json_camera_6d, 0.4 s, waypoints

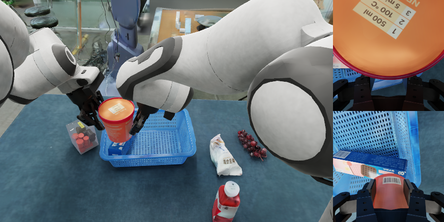R -105 51 808, -43 64 64, -16 64 -75, 40. L -219 35 818, 39 73 56, -16 65 -75, 40. Camera 771, 2 -75 -66
{"right": {"position": [-0.105, 0.051, 0.808], "rotation": [0.889, 0.423, 0.177, -0.157, 0.644, -0.749], "gripper": 0.040}, "left": {"position": [-0.219, 0.035, 0.818], "rotation": [0.907, -0.202, -0.370, -0.159, 0.648, -0.745], "gripper": 0.040}}

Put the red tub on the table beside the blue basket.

{"right": {"position": [-0.160, 0.071, 0.783], "rotation": [0.893, 0.416, 0.171, -0.158, 0.647, -0.746], "gripper": 0.040}, "left": {"position": [-0.269, 0.055, 0.792], "rotation": [0.902, -0.207, -0.380, -0.165, 0.648, -0.744], "gripper": 0.041}}
